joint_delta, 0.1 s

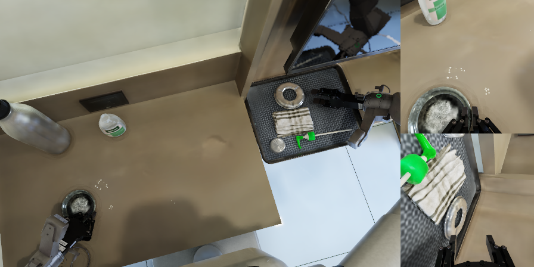R joints 57 64 -105 -33 -66 -53 -70, 440 -458 83, 52 73 -45, 27 36 89, 47. L joints 64 39 -32 -124 -22 10 -41, 257 289 89, 56 -54 -62, -69 -72 1, 6. Camera 169 -10 1022, 25 -6 -97, -24 -97 0

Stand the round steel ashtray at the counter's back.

R528532497473479482496515 L500500500500500500500494
